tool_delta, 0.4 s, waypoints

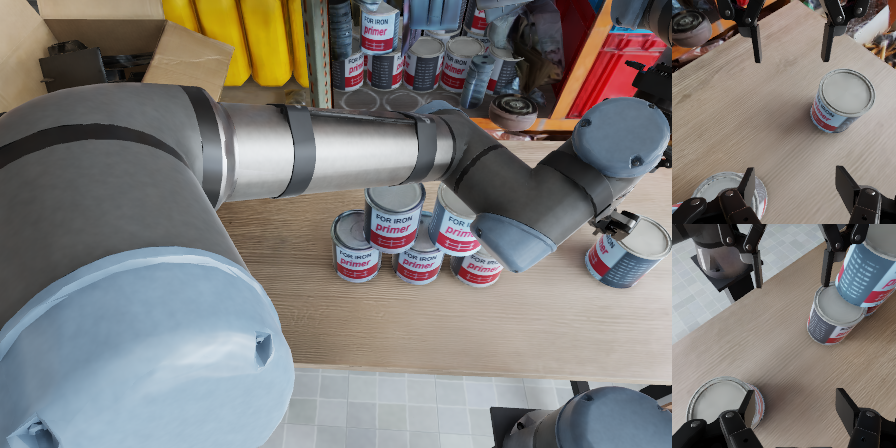R 455 537 506, -34 87 -35, -72 0 69, 76. L 363 539 412, 34 87 36, 72 0 -69, 76. Camera 754, -2 80 60, 100 3 0

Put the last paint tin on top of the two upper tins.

R415424523500500500501 L525576583500500500501
